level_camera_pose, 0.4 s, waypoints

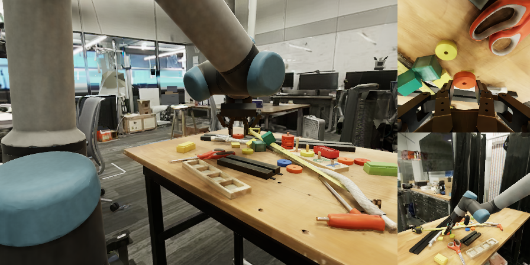R 125 151 723, 9 83 54, -98 -1 18, 33. Camera 218, 0 21 98, 100 2 0
R531538431509583554402499518033

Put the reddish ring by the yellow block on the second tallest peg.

R547517425493583555401499489000
